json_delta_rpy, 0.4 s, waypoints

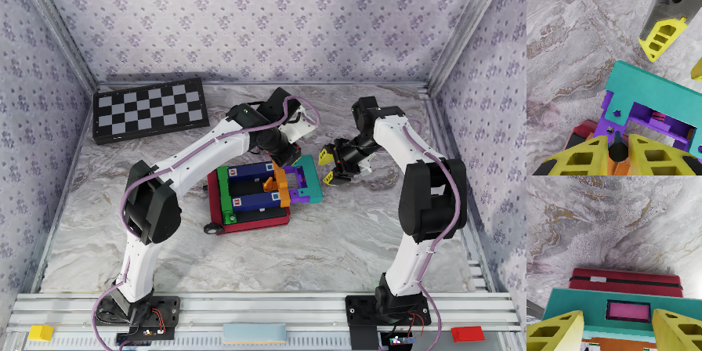R 337 -169 107, -3 55 -83, -98 -17 -8, 45. L 354 -73 166, 26 -42 -87, -83 -55 2, 11. Camera -170 -2 953, 50 0 -86, 0 -100 0

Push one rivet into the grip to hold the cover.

{"right": {"position": {"x": -8.0, "y": 3.0, "z": -12.8}, "rotation": {"roll": -0.5, "pitch": 4.9, "yaw": -0.8}}, "left": {"position": {"x": 0.2, "y": 0.1, "z": -0.6}, "rotation": {"roll": 0.1, "pitch": 0.0, "yaw": 0.1}, "grip": 0.00}}
